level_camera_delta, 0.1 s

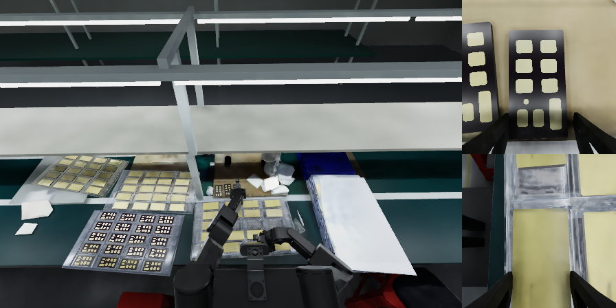R 157 1186 393, -50 87 -3, -2 2 100, 52. L 42 1234 763, 1 87 49, 100 -3 2, 60. Camera 1256, 0 73 68, 100 1 0

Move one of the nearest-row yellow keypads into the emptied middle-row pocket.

R500482510502500501494 L493484505499500501508
